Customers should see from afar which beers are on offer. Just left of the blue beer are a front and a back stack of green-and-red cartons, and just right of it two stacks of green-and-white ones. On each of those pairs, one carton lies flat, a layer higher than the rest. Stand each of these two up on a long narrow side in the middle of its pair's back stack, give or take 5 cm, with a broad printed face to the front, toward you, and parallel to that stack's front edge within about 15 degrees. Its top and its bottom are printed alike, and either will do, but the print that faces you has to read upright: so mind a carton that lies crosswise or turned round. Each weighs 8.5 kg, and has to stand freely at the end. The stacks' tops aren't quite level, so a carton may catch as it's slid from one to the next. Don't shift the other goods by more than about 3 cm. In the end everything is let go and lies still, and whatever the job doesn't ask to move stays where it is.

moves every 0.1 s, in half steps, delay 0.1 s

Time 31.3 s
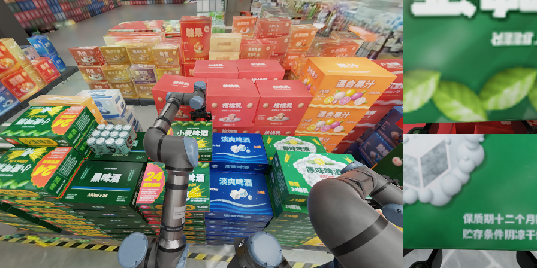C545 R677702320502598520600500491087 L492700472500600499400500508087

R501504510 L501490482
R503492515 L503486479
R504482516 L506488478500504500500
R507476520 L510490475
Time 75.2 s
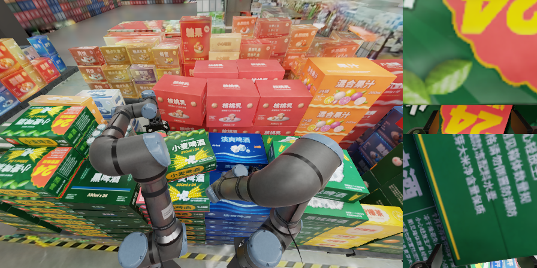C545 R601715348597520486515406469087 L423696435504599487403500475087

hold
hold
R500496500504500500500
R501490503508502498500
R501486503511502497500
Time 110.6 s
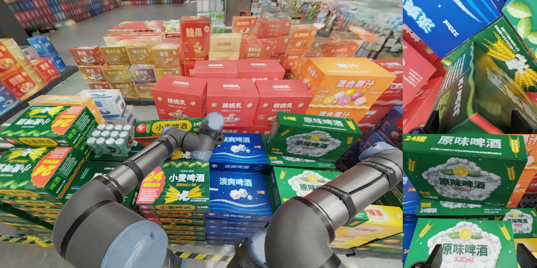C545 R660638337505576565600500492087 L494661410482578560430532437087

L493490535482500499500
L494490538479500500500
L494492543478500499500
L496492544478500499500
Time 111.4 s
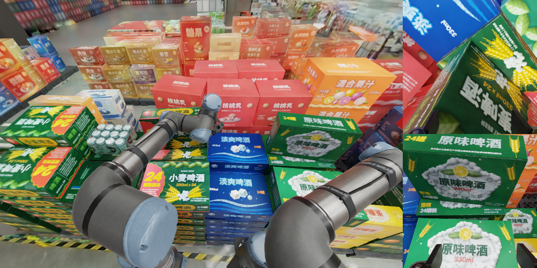C545 R660638337505576565600500492087 L492659419482587547430522432087

L493498533484500500500
L490496538484498500500
L485496533487498499500
L485498538486498501500
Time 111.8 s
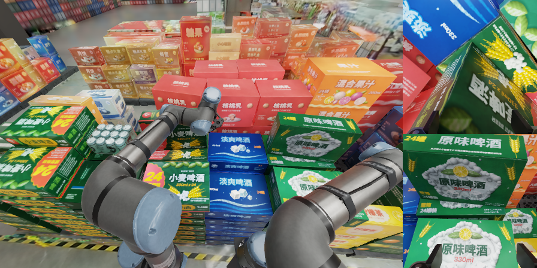C545 R660638337505576565600500492087 L493658422483590541429518432087

L485502538483498502500
L486506540480498502500
L486508540480498502500
L487510539480498502500
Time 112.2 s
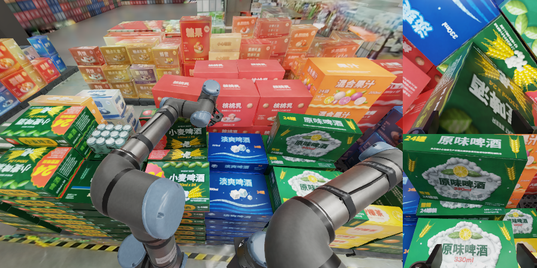C545 R660638337505576565600500492087 L493657427484592536429514431088

L500500500500500500500
L500500500
L500498500
hold
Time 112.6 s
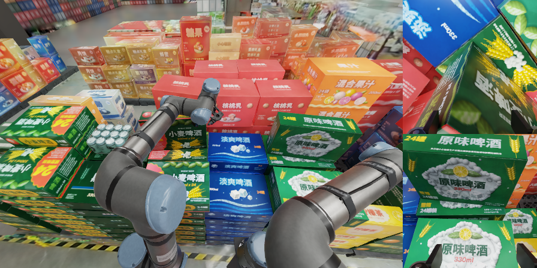C545 R660638337505576565600500492087 L493657427484593534429513431087

hold
hold
hold
hold
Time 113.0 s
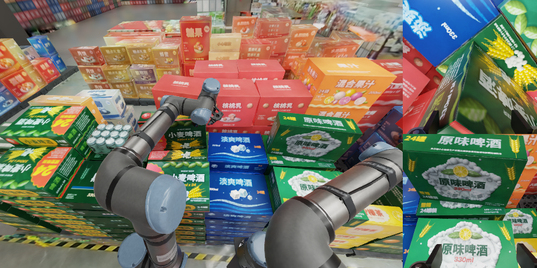C545 R660638337505576565600500492087 L493657427483592534429513431087

hold
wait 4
L509486496
L518468492
L525432480
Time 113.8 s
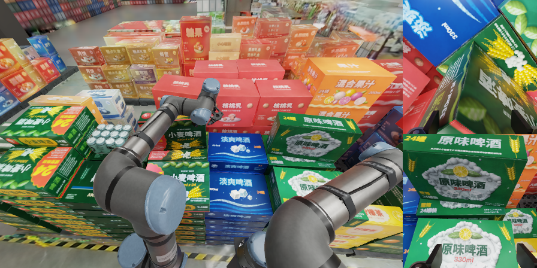C545 R660638337505576565600500492087 L493656427484592535429514430087

L529398473
L501392454503478488500
L471394437505458475500
L438420427508438463500
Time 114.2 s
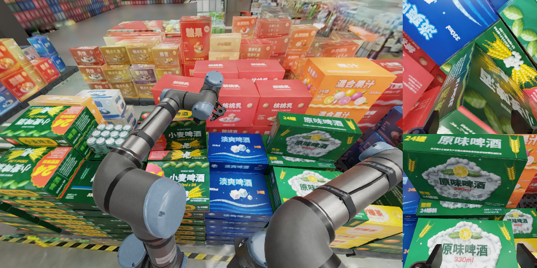C545 R660638337505576565600500492087 L496647424484593534431515429087

L411446423510422455500
L395468421510414450500
L388482422512410447500
L385486422512408447500
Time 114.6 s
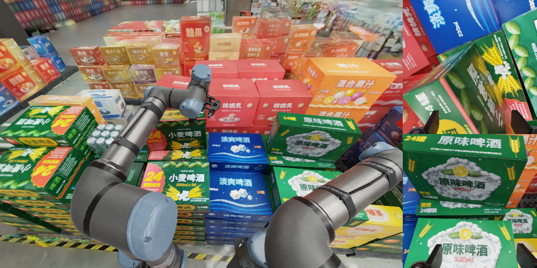C545 R660638337505576565600500492087 L486639415490594534459527413087

L385490422513408445500
L384490424513408445500
L384492424513408445500
L383492423513408445500
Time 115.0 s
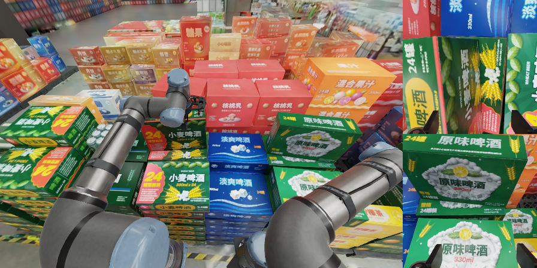C545 R660638337505576565600500492087 L472637406498593537501537407087

L383492423513408445500
L383492423512408447500
L383492423512408447500
L384492424512408447500
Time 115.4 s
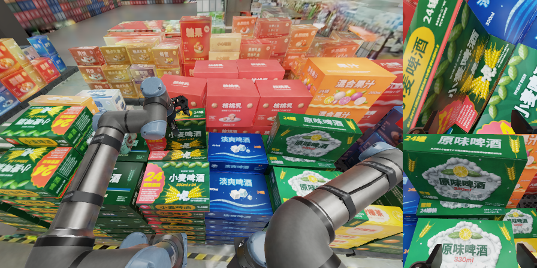C545 R660638337505576565600500492087 L458636397504591542544536418087

L384492424515406446500
L383492426515406446500
L382492425515406446500
L389492429513412450500
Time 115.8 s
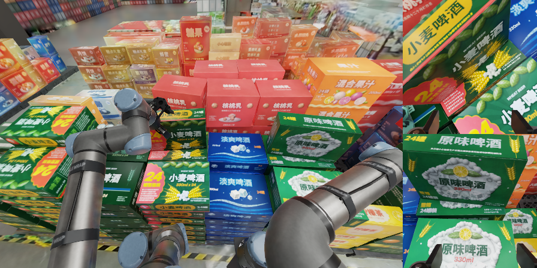C545 R660638337505576565600500492087 L444635388506587549579526444087

L396494433512418451500
L413494443510432459500
L426496453508442466500
L443496463506454473500
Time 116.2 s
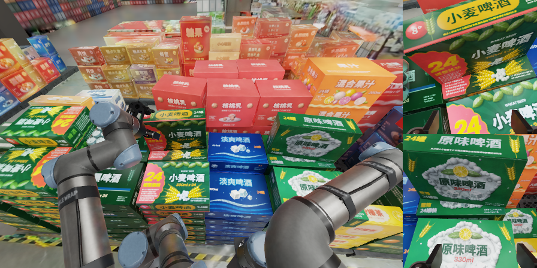C545 R660638337505576565600500492087 L431634379505583555596511476087

L456498472505464480500
L472498481504476486500
L484500488501486491500
L491500492500494496500
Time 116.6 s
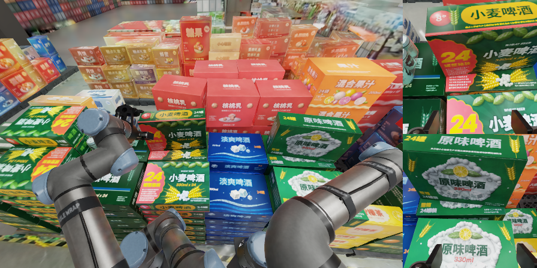C545 R660638337505576565600500492087 L425634376503581558600502492087

L495500497
hold
hold
hold
